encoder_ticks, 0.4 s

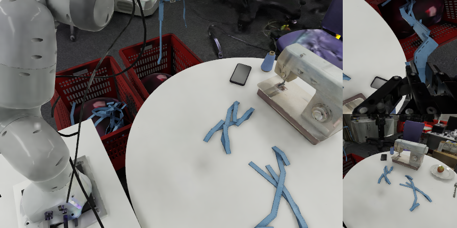R joints 20 26 18 -75 -10 112 60, 622 409 408, 17 11 -98, 36 92 17, 19. Camera 144 -432 843, 31 55 -77, 87 -49 0
2277,2345,2252,1196,1937,3322,2728,19

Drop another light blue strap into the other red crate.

2392,2567,2244,1406,1876,3412,2766,0
